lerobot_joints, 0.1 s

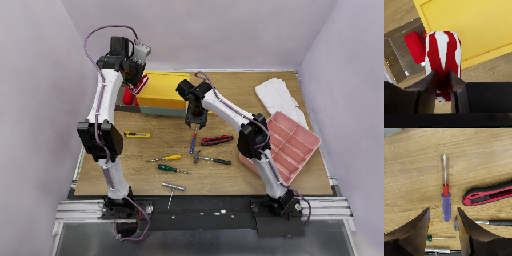R joints 43 135 129 -74 10 53, 351 18 87, 22 -1 -97, -19 -98 -3, 39. L joints -3 114 121 -58 10 24, 491 265 236, 61 -21 -76, -46 -88 -13, 15. Camera -165 43 961, 50 -1 -87, -1 -100 0
{"right_j1.pos": 42.7, "right_j2.pos": 135.4, "right_j3.pos": 128.8, "right_j4.pos": -74.1, "right_j5.pos": 9.7, "right_j6.pos": 52.6, "right_grip.pos": 45, "left_j1.pos": -3.2, "left_j2.pos": 113.9, "left_j3.pos": 121.0, "left_j4.pos": -57.7, "left_j5.pos": 10.3, "left_j6.pos": 23.6, "left_grip.pos": 18}

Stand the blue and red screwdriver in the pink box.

{"right_j1.pos": 43.5, "right_j2.pos": 137.0, "right_j3.pos": 128.6, "right_j4.pos": -75.6, "right_j5.pos": 9.9, "right_j6.pos": 53.8, "right_grip.pos": 45, "left_j1.pos": 1.1, "left_j2.pos": 117.3, "left_j3.pos": 125.5, "left_j4.pos": -57.4, "left_j5.pos": 8.3, "left_j6.pos": 24.4, "left_grip.pos": 0}
